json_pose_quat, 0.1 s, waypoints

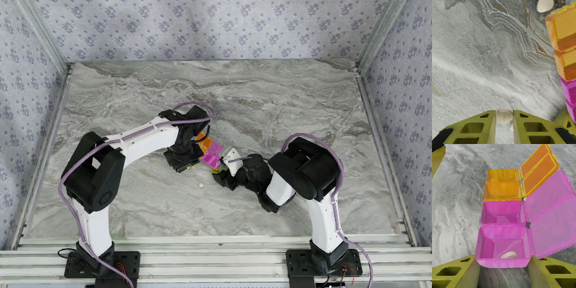R 301 -20 12, 57 71 -42, 78 -63 -1, 38. L 282 79 52, 3 -4 -100, 48 -88 5, 11. Camera -164 -15 963, 50 0 -87, -1 -100 -1
{"right": {"position": [0.301, -0.020, 0.012], "rotation": [0.235, -0.760, -0.363, -0.485], "gripper": 0.038}, "left": {"position": [0.282, 0.079, 0.052], "rotation": [0.021, 0.969, 0.246, 0.009], "gripper": 0.011}}

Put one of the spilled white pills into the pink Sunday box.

{"right": {"position": [0.300, -0.020, 0.012], "rotation": [0.237, -0.759, -0.365, -0.484], "gripper": 0.000}, "left": {"position": [0.304, 0.042, 0.067], "rotation": [0.049, 0.922, 0.383, -0.040], "gripper": 0.001}}
